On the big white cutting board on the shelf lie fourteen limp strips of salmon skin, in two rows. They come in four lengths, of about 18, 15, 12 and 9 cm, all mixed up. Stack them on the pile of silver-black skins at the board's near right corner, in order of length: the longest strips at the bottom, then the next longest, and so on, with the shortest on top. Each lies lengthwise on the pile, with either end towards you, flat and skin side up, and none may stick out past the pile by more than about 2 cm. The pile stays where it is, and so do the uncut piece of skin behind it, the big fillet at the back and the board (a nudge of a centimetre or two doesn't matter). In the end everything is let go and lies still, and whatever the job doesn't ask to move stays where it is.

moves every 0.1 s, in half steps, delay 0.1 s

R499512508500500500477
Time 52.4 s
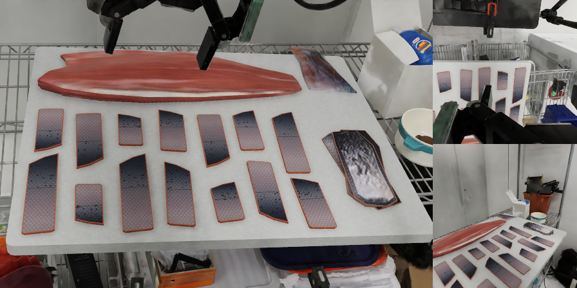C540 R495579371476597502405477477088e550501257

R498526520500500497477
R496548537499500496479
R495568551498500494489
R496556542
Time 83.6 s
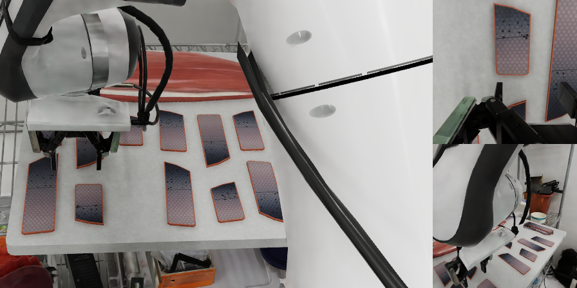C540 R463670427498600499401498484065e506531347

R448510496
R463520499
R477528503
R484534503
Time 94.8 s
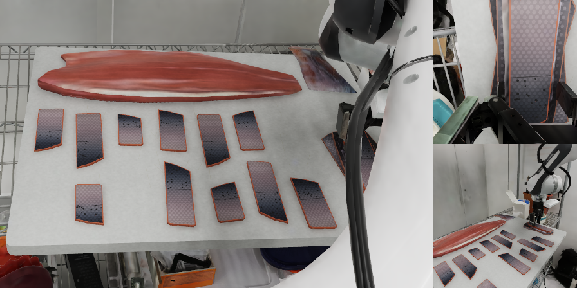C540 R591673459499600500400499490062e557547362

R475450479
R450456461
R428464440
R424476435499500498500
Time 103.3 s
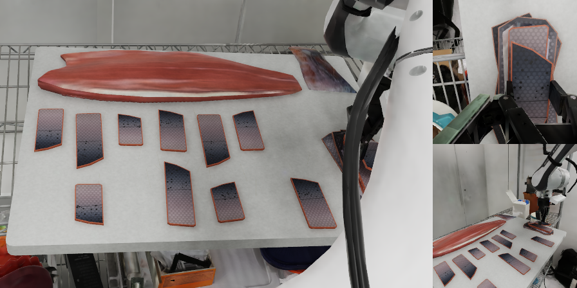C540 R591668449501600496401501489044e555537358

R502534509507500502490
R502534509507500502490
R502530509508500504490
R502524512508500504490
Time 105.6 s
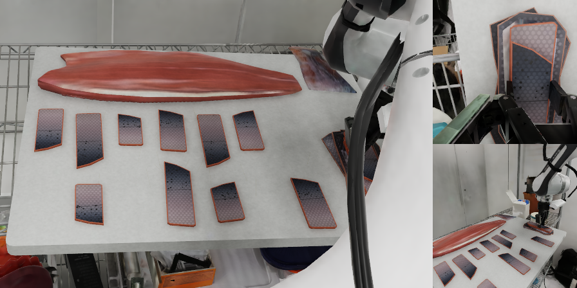C540 R591673450499600500401499489044e557540359

R500488500499500498520
R499478498499500498514
R484464500499500498505
R469452500
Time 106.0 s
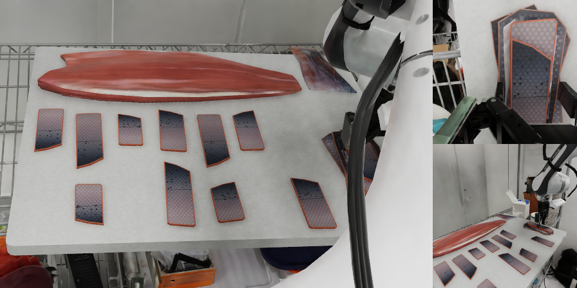C540 R591671451500600501401500489064e556539359

R441460497
R418472495
R422486486
R418498485494502499500
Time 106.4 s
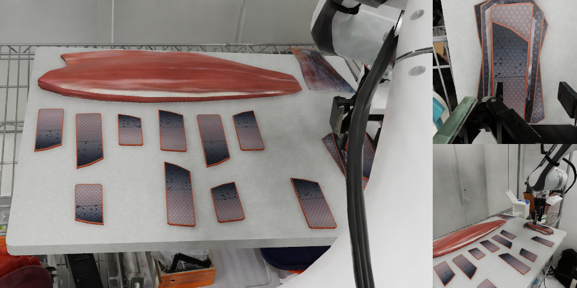C540 R583667454499600502401500488064e553537358

R418502485494502499500
R433502485
R427502487
R420502490
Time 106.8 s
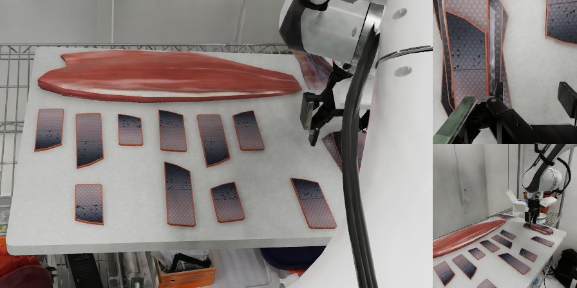C540 R571667455499600501401499486064e548536359

R430500490
R423502491497502497500
R420504493
R431504492
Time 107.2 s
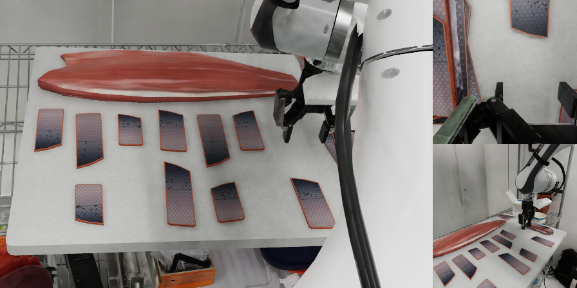C540 R559668456498600500401498486064e543536359

R428506494
R425508497
R437510495499502496500
R432512499
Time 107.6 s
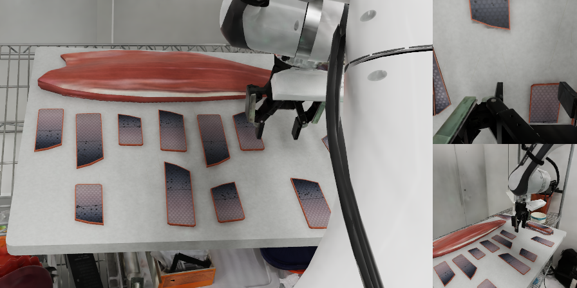C540 R546668457498600500401498486064e538536359

R427514503
R439516504
R434520508498500494500
R439524511498500494500
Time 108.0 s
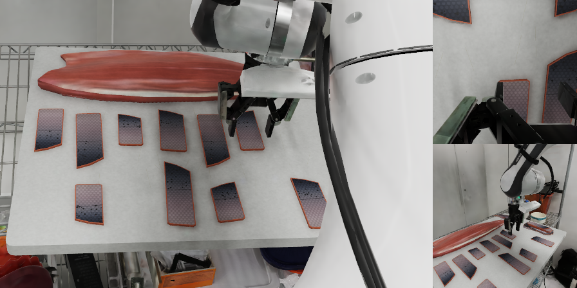C540 R533668457497600500401497485064e533537359

R443524513499500493500
R462522510499502493500
R476532509498502494500
R491536508498502494500
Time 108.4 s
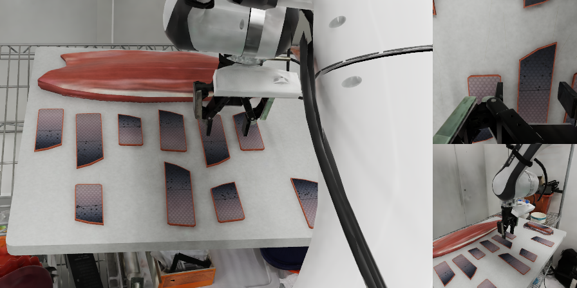C540 R525670458497600500401497484064e530538359

R499542508498502494500
R499542508499502493500
R498538510501502494500
R495534509501502494500
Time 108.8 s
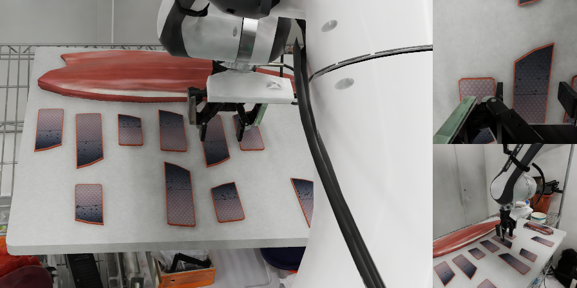C540 R523673458498600499401497484064e529541361

R495530509501502494500
R498530510501502494500
R498528510501502494500
R500524510501504494500
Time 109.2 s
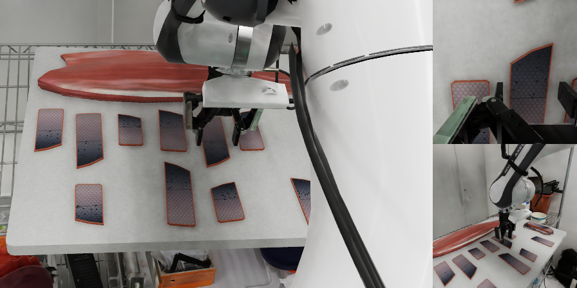C540 R522676458497600499401497484064e528543362

R502520509501504494500
R504516507502502493500
R504514507501502494500
R505512506501502494500
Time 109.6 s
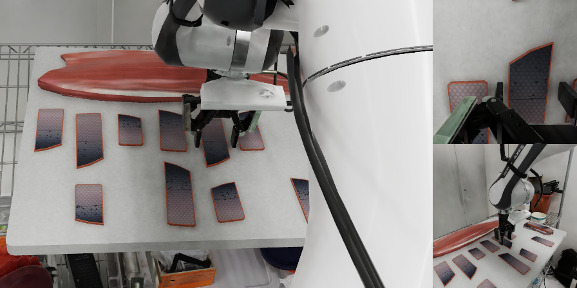C540 R521677459498600499401498484064e528544362

R504512505
R503510503
R503506503
hold
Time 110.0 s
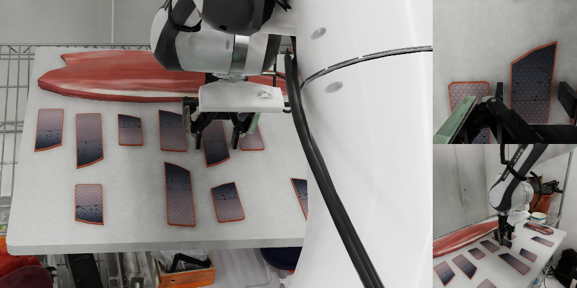C540 R522679459500600499401500485064e528546363

hold
hold
hold
hold
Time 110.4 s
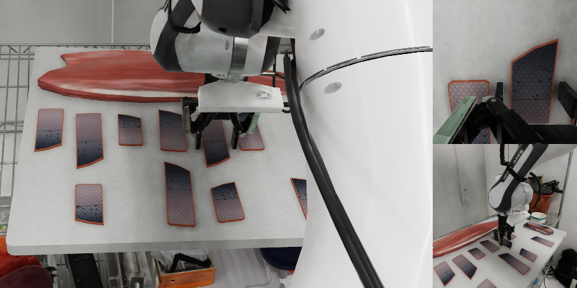C540 R522679460500600499401500485064e528546363

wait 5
R500496497500500500460
R497496497500500500460
R497496497500500500460
R497496497500500500460
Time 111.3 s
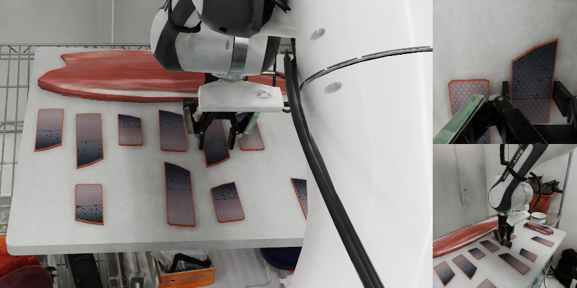C540 R522679460500600500401500485050e528546363

R499498496500500500460
R499498496500500500460
R499482496500500500460
R499466496
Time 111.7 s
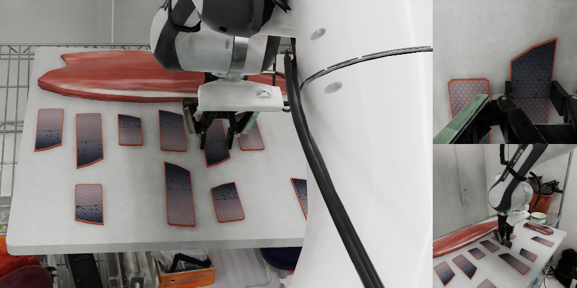C540 R522679460500600500401500485047e528546363

R499436496
R499410493
R520392486
R540384480
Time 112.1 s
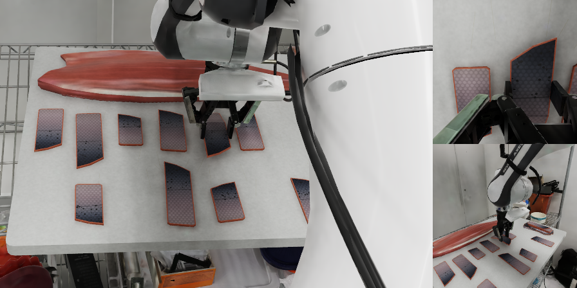C540 R521672462500600502401500485047e528543361

R569410474496502498490
R590438471
R587468470
R590484471494500499490
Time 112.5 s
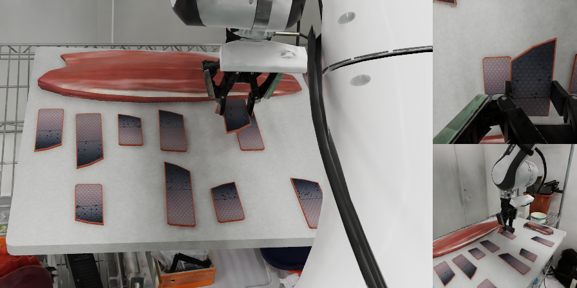C540 R532659462500600502401501487047e532535358

R588488475
R576488479
R579482482
R581480483497498503490
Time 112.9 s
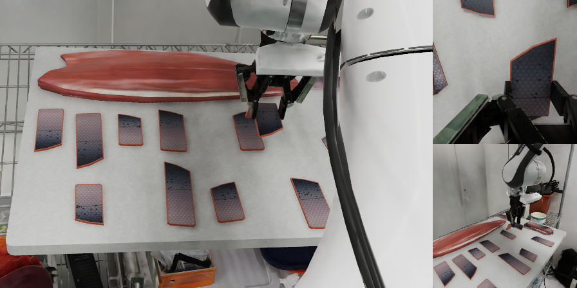C540 R545659461501600501401501489047e537533357

R576480482
R580480481
R581480483
R571480483
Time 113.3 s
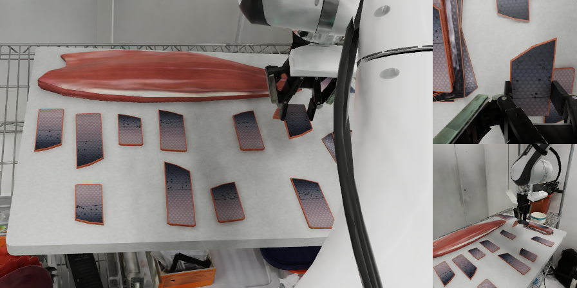C540 R557658460501600501401502489047e542533357

R575480485495498504490
R577482486
R569482490498500504490
R574484496
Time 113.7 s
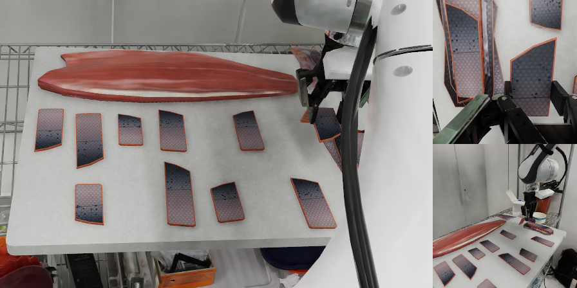C540 R570657458502600501401502490047e547532357

R577486496
R570488500
R571504502
R572522503
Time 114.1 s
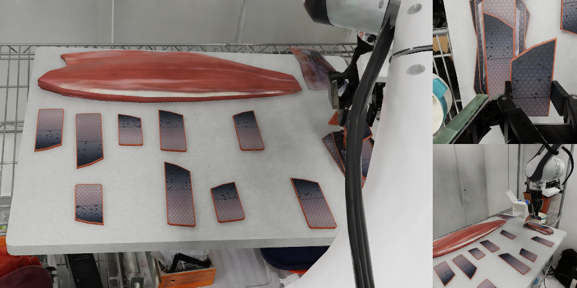C540 R582655457502600501400502490047e551532356

R555528507
R533538496
R511542486
R499546483
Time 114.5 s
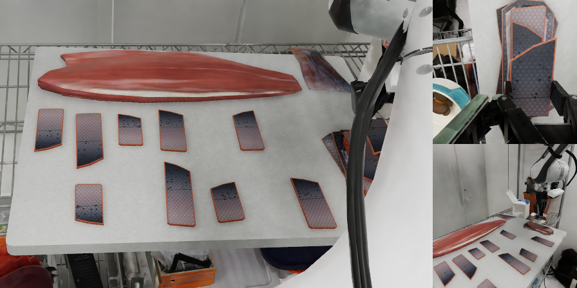C540 R592658454502600499400502490047e555535357

R495546484
R493542485
R494538489
R496532495
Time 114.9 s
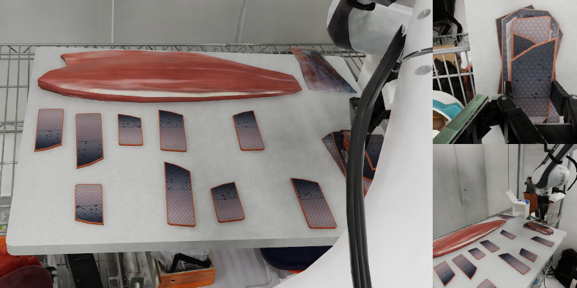C540 R592665451502600498401502490047e556536358

R494528499
R494524502
R495524504
R495524504
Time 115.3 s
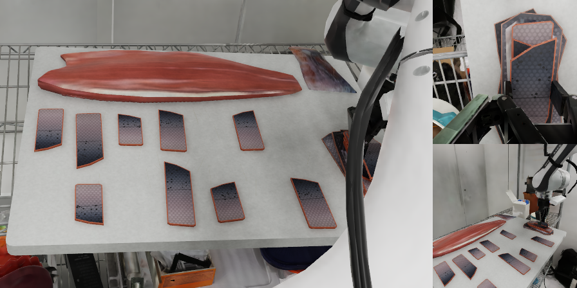C540 R592668450502600498401502490047e556537358

R495524504
R495520504
R494514505
R494508505
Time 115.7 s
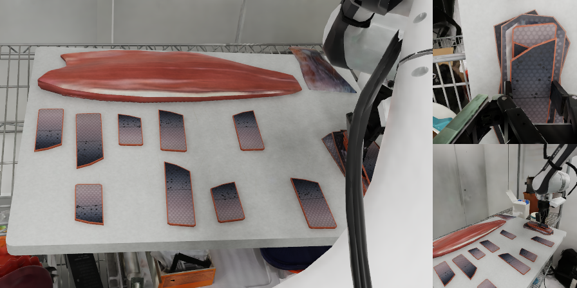C540 R592671450502600498401502490047e556539359

R494506508
R494504508
R497504505
R497504503
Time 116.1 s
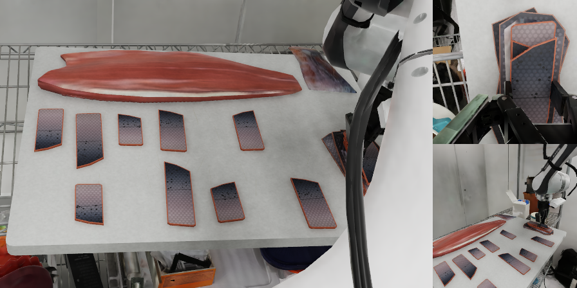C540 R592671450500600500401500490047e556539359

hold
hold
hold
hold
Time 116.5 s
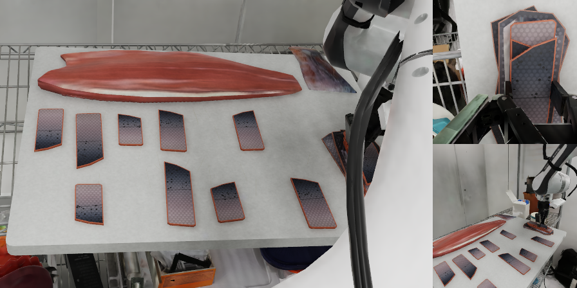C540 R591672450500600500401500489047e556539359

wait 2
R500500500499502498516
R500498500499502498516
R500488500499502498516
R500478500499502498511
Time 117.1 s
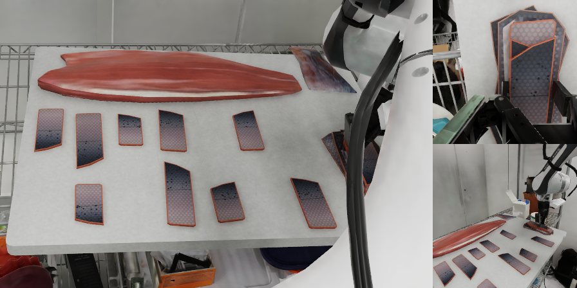C540 R591672450500600500401500489056e556539359

R486464496
R471448490
R443452477
R418462463
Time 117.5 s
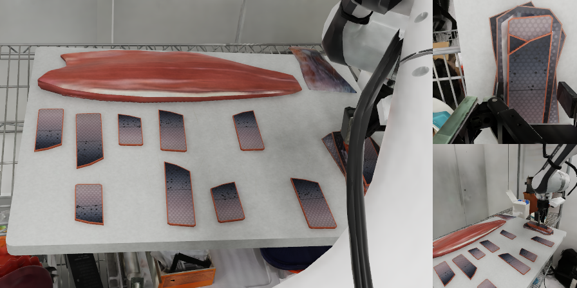C540 R589668452500600502401500489063e555537358

R422474458
R418482453
R420488452
R432488455
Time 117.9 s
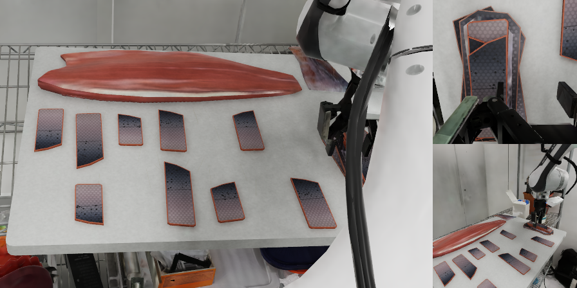C540 R578667449499600500401499489063e550533357

R426488454
R422488455
R433488459
R426488457
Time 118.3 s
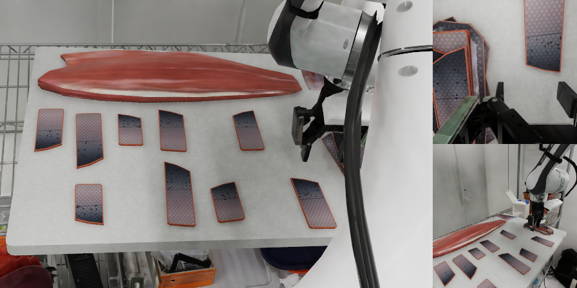C540 R566668444499600500401499489063e545529355

R423488457
R432488460
R427488459
R423488460
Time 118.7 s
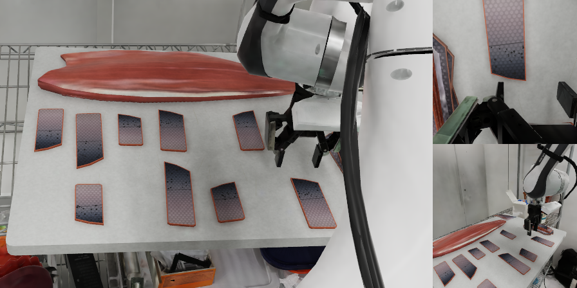C540 R555669440499600500401499489063e540527353

R433488462
R429490460
R425490458
R434490463
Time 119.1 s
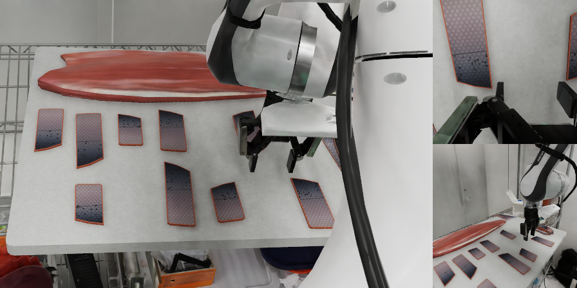C540 R543670437499600500401499489063e536525351

R430490462
R426488463
R435488465
R431488463
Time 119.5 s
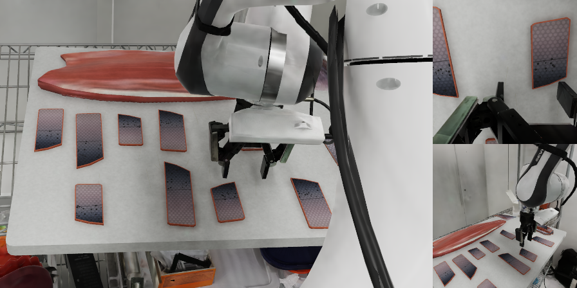C540 R531671433499600500401499489063e531524350

R426490463
R437490467
R433492465
R437492467
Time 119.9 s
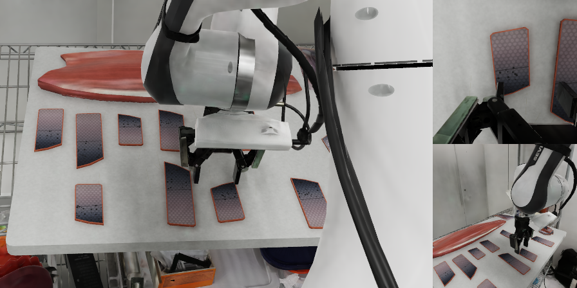C540 R518672428499600500401499489063e526523348

R442494467
R461492475
R476500481
R489508486
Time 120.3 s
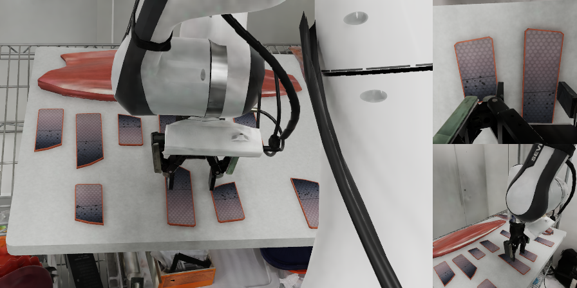C540 R510673425499600500401499489063e522523347

R494514489
R495520491
R494522492
R493522495
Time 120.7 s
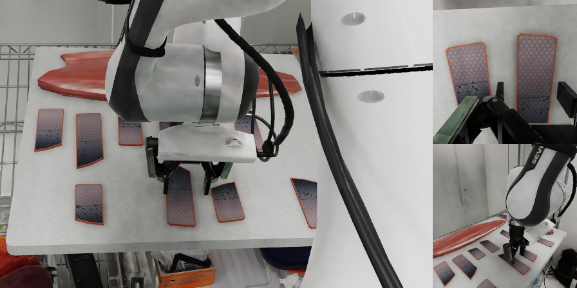C540 R509675424499600500401499489063e521524347

R493520495
R492520496
R493516498
R496512501
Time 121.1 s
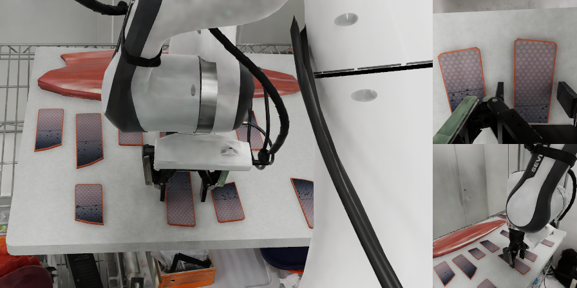C540 R508678423499600500401499489063e521525349

R497506503
R498502504
R498500504
R498500504
